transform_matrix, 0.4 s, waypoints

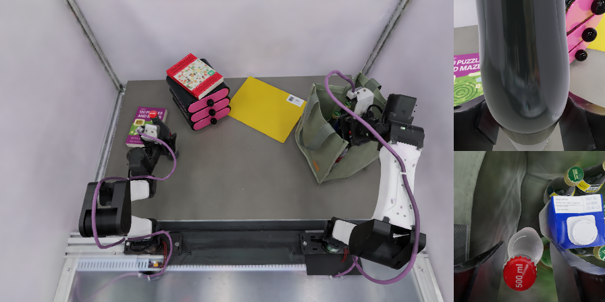R 290 -330 246, 67 31 -67, 43 -90 0, 54. L 375 272 137, 97 -25 -2, -25 -97 1, 56. Camera -172 13 959, 49 3 -87, 0 -100 -4
right matrix: 0.608 0.426 0.670 0.290 0.288 -0.905 0.315 -0.330 0.740 0.001 -0.673 0.246; gripper: 0.054
left matrix: 0.020 -0.247 0.969 0.375 0.002 -0.969 -0.247 0.272 1.000 0.007 -0.019 0.137; gripper: 0.056

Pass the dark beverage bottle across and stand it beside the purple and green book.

right matrix: 0.612 0.439 0.659 0.285 0.284 -0.899 0.334 -0.327 0.738 -0.017 -0.674 0.242
left gripper: 0.016
